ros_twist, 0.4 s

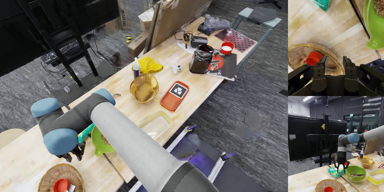R 443 117 128, -25 33 -91, -74 -67 -4, 34. Camera 146 2 771, 29 -42 -86, -83 -56 0

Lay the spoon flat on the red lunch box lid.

twist: {linear: {x: -0.052, y: -0.182, z: 0.004}, angular: {x: -0.06, y: 0.06, z: 0.82}}
gripper: {position: 0.034}
